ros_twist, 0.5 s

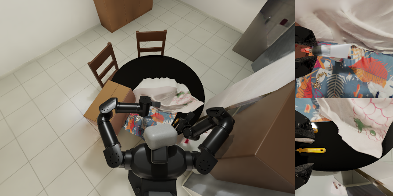R 352 -292 114, 40 -34 -85, -64 -77 0, 59. L 475 100 182, 26 5 -96, -96 10 -26, 21. Camera -36 59 1340, 46 1 -89, 2 -100 0

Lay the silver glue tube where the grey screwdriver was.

right_twist: {linear: {x: 0.000, y: 0.000, z: 0.000}, angular: {x: 0.00, y: 0.00, z: 0.00}}
right_gripper: {position: 0.060}
left_twist: {linear: {x: -0.096, y: -0.051, z: -0.010}, angular: {x: 0.00, y: 0.00, z: -0.19}}
left_gripper: {position: 0.016}
